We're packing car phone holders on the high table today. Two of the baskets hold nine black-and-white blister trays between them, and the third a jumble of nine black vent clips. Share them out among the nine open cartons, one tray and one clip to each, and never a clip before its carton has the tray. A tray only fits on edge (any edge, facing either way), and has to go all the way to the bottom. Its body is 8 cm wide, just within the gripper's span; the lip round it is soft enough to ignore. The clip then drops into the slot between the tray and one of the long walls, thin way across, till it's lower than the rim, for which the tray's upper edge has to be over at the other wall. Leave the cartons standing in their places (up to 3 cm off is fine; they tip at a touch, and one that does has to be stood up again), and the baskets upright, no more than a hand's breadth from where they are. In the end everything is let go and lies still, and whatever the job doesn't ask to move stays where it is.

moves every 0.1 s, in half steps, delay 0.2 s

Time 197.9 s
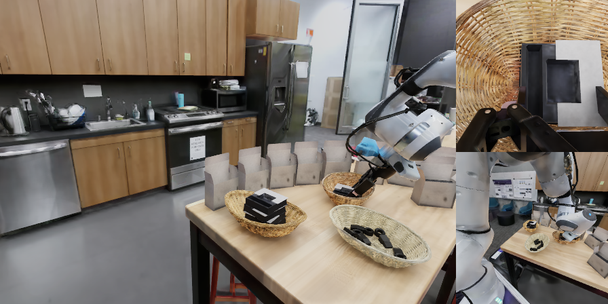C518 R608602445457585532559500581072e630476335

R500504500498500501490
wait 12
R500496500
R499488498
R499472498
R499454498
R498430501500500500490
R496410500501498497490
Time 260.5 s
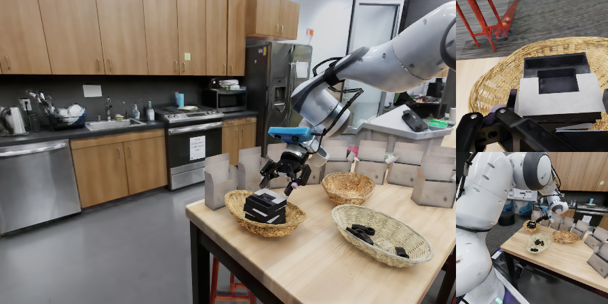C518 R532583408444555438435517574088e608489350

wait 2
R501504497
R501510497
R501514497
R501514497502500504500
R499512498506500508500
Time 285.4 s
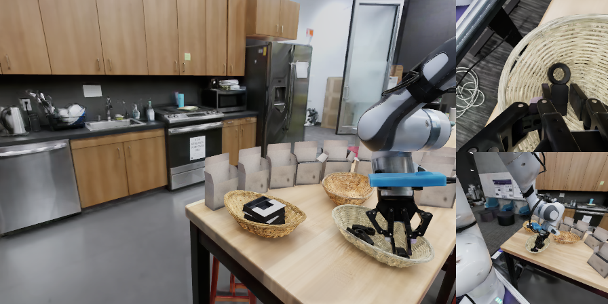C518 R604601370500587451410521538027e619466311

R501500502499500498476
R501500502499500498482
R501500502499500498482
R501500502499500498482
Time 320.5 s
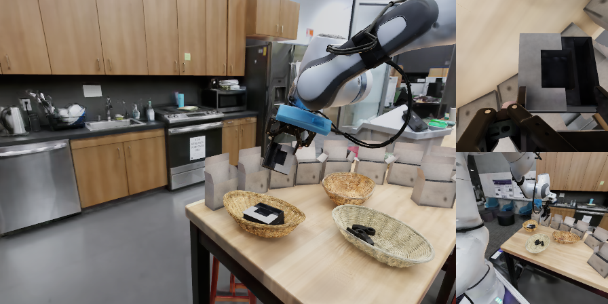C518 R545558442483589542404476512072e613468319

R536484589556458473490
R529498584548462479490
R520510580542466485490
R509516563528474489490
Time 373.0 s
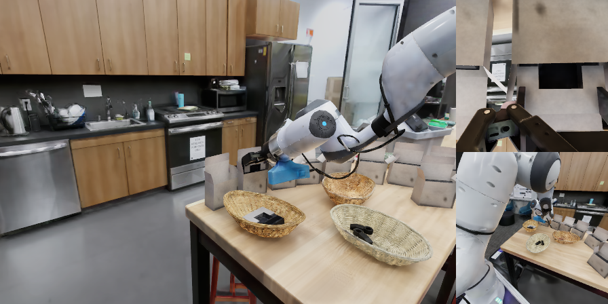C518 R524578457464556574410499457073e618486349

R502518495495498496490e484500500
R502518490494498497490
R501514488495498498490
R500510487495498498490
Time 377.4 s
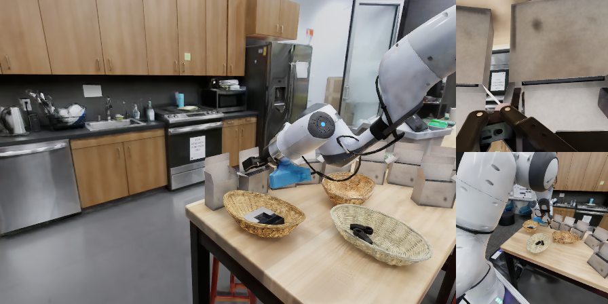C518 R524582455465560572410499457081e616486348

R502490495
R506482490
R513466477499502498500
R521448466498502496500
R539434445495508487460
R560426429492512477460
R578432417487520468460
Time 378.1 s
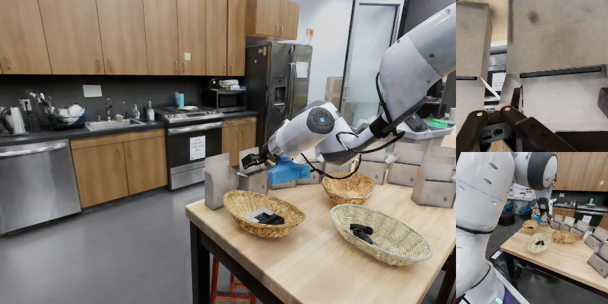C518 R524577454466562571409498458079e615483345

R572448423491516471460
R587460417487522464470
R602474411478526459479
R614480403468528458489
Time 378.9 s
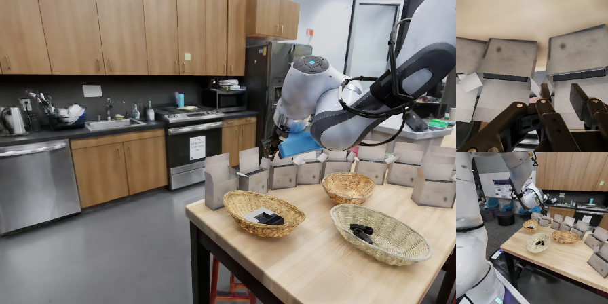C518 R543565435499585553404514475028e611468316

R609492408438510499500
R611486407432510505500
R608482406431510507500
R600492410431510507500
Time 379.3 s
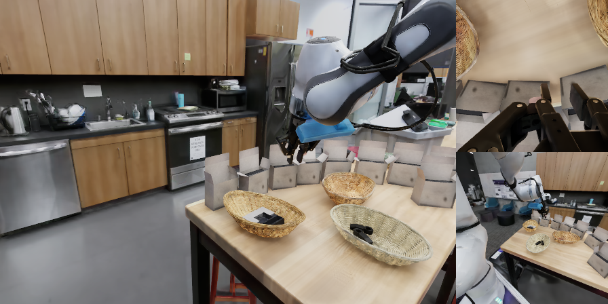C518 R558564422500597523403505478028e612466308

R594506413432508505500
R590536418436508498500
R586562422438508495500
R580596430442506490500
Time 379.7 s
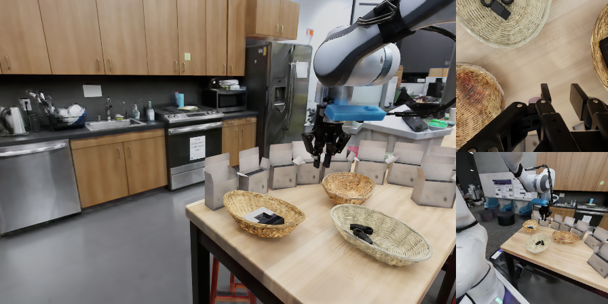C518 R571565410498600493402497481028e613466308

R576618434446506488500
R570616444452504487500
R569608454459502483500
R559582466471500484500
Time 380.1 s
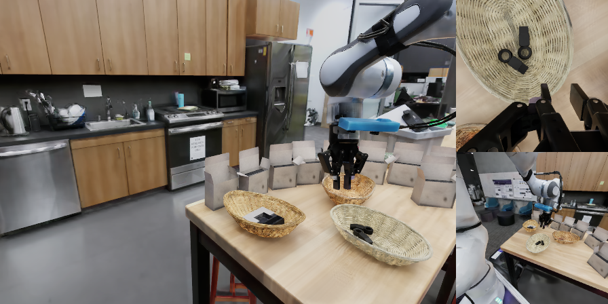C518 R581582399500593464401495485028e616468319

R550558475478500484500
R536526487488500486500
R529506496493502488500
R525494500498502488500
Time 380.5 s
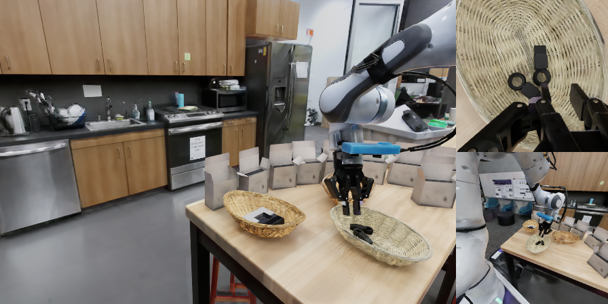C518 R585592395503589454401495485028e618471327

R525490500501502488500
R525492500501502488500
R526492497501502488500
R521494498499504489500
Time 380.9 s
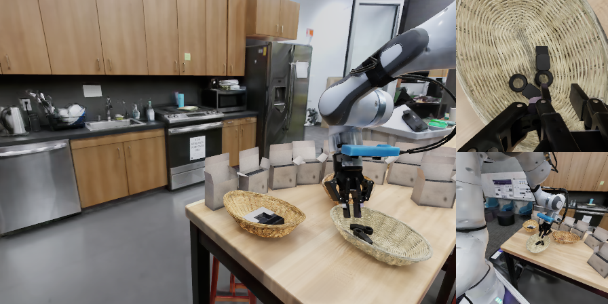C518 R586592395504588453401496484028e618472328

R512494498501504493500
R506496499
hold
R498498496
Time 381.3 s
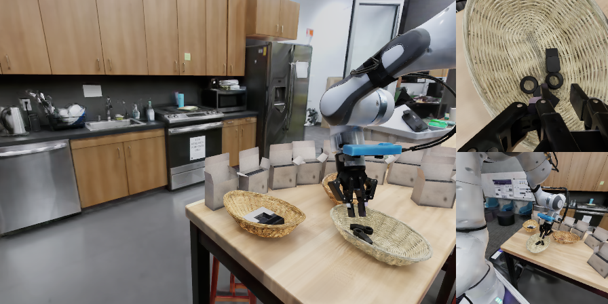C518 R588592395506588453401500486028e618472328

R498498496
hold
hold
hold
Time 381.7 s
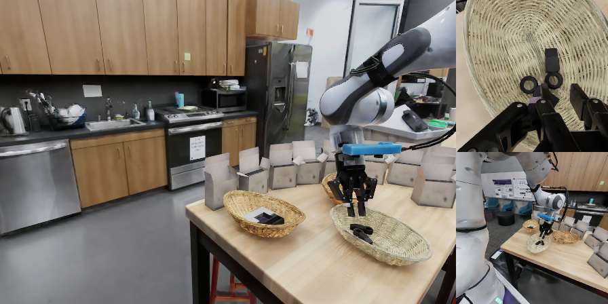C518 R588591395507588453401500486028e618472328

hold
hold
hold
hold
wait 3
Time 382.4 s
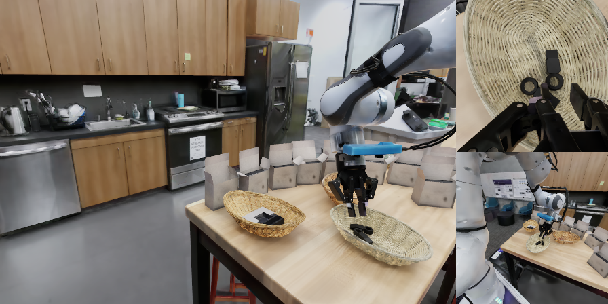C518 R588591394507588453401501486028e618472328

hold
R501508493500496500500
R502514483501494502500
R503520476501492502500
R505522475501490502500
R505520479504490503500
R505518484504490503500
R504514491504490503500
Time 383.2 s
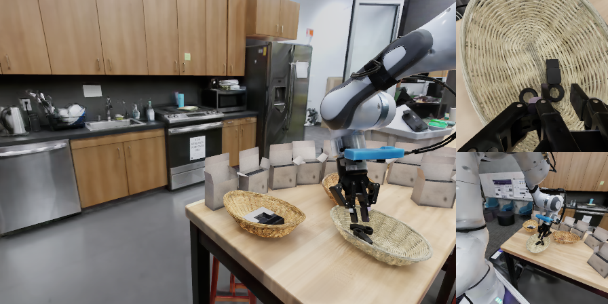C518 R589594390508587452401501484028e618471326

R504512491504490503500
R503514494504490503500
R504514491505490504500
R505514493505490504500
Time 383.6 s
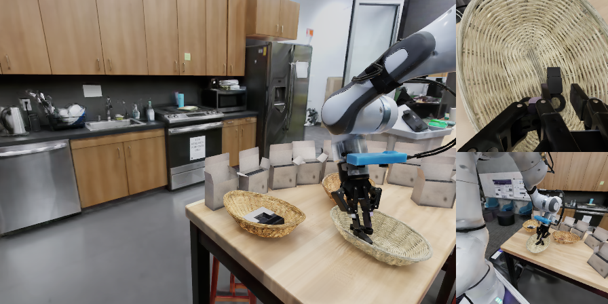C518 R589596387510587452402501482028e617471325

R503510496504492503500
R503506501504494503500
R501504506504494503500
R500504509504494503500
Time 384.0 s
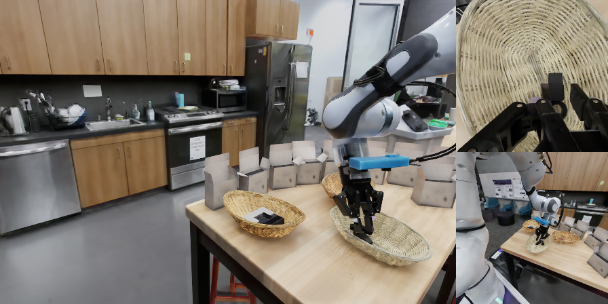C518 R590597385510587453402501480028e617470324

R500504509504494503500
R499504507504494503500
R500502504
hold
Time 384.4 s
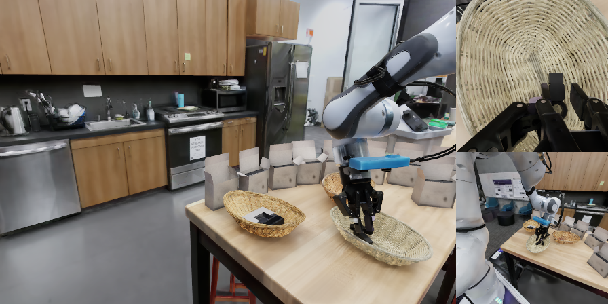C518 R590597386510588454402500479028e617470324

hold
hold
hold
hold
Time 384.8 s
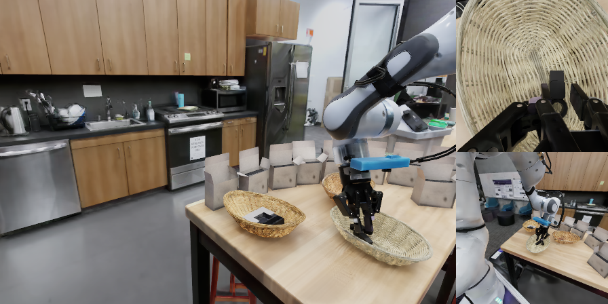C518 R590597386510588454403500478028e617470324

R501508497
R500512496
R501516493
R501518493
R500520491
R500520491
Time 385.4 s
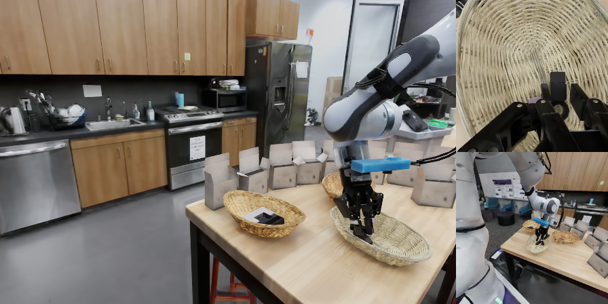C518 R590599385511589455403500477028e617470324

R499516494
R499510498
R496506502
R496504502
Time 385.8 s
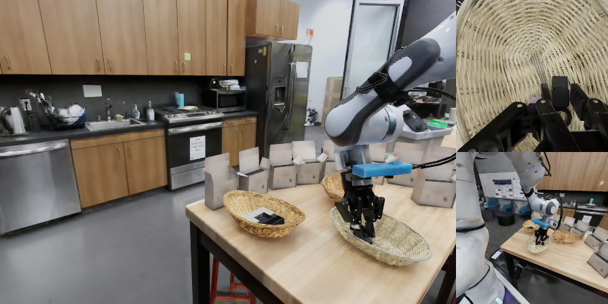C518 R590601384511589455403500477028e617470324

R496504502
R496504502
R496504502
R496504502
R496504502
R496504502
R497504504
R497502504
R497500504
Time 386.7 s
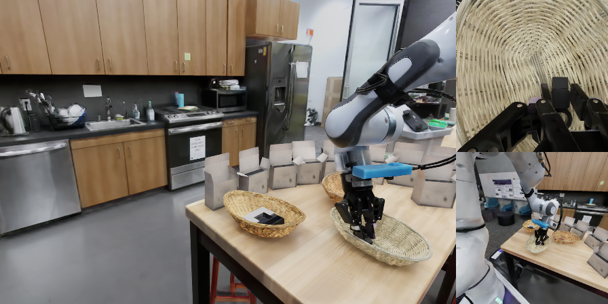C518 R590602384511588455403500477028e617470324

R497498504
R499498503
hold
hold
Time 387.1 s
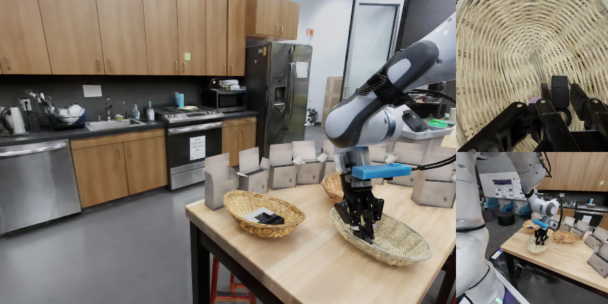C518 R590602384510589455403500477028e617470325

hold
hold
R499498498500502500471
R499498498500502500471
R499498498498502501474
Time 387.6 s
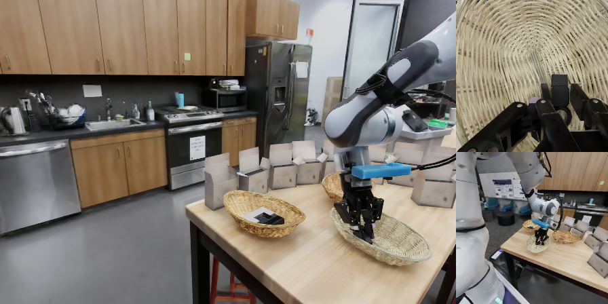C518 R590602385510589455403500477026e617470325

R499498498498500501482
R499498498498500501482
R499498498498500501482
hold
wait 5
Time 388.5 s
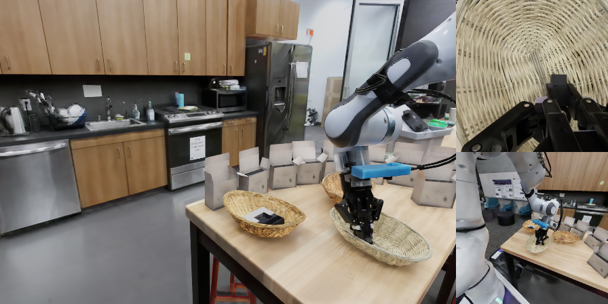C518 R590602385510588454403500478018e617470325

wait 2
R500492500
R500486500
R500468500
R500454500
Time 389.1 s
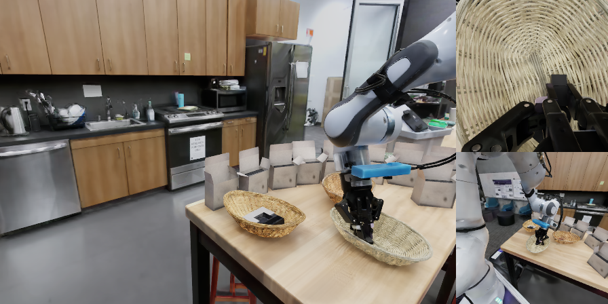C518 R590601385511588454403500478018e617470324

R490432507506500503490
R484416513513500507490
R465408532524498515490
R452406546531496520490
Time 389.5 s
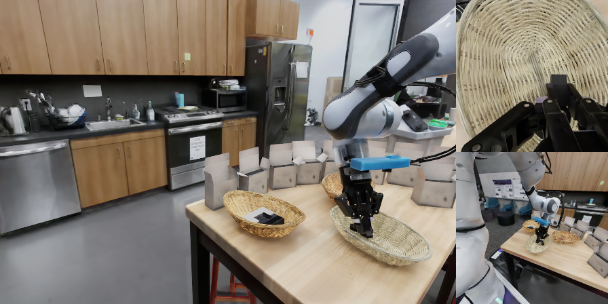C518 R589595386509589454402499479018e616469321

R431412566545494526490
R415422586556492529490
R405432598566488530490
R401440603571484528490
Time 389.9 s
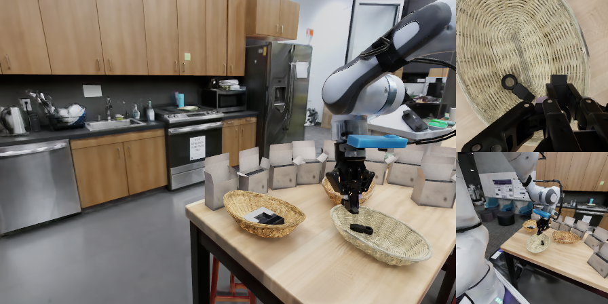C518 R578581396499596471403492478018e615467313

R404448601574482524490
R408454599576480518490
R410456598576480516490
R411458597576480514490
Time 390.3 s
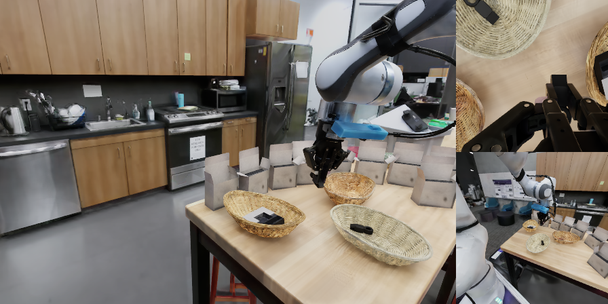C518 R561572414486599507406489467018e613466307

R414466598574478515490
R413476601572476516490
R412494602568472521490
R410510603563470525490
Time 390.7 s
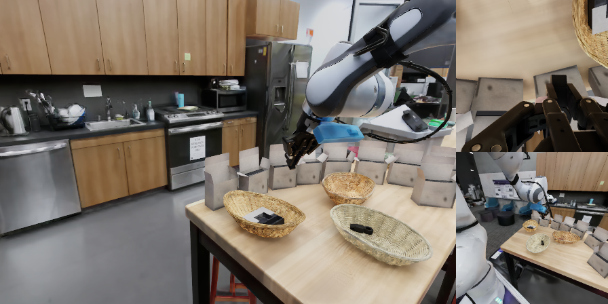C518 R546564429475588541411495455018e612466310

R412528595554470528490
R417538587546470527490
R430544581539474522490
R439542573533480519490
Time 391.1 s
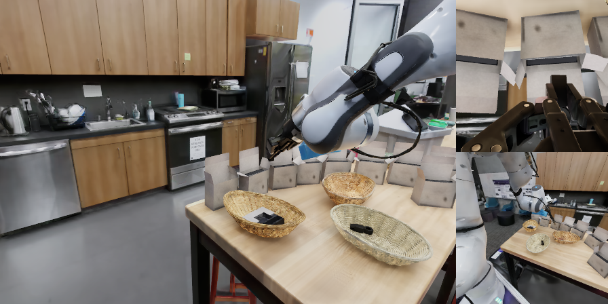C518 R533566442458569559418498443018e612472325

R452542559524486512490
R461540546519490506490e493560581
R471532534514492501490e493548558
R478524527512494501490
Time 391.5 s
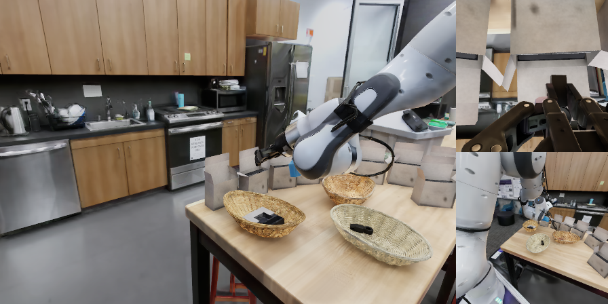C518 R526575451448559562422497437018e612482342

R484512520510496502490
R490506515510498502490
R492498511510498502490
R495494507509500500490
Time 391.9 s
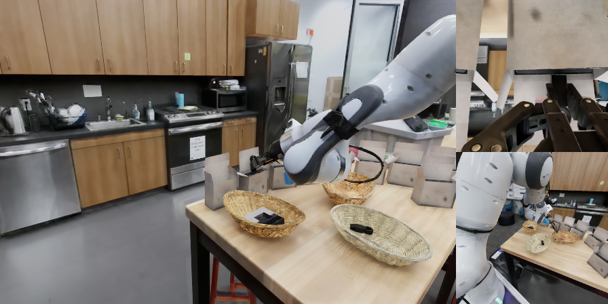C518 R524579453447559561423497436018e612486348

R496490505509500500490
R497488504509500500490
R499488503509498500490
R502490504509498500490
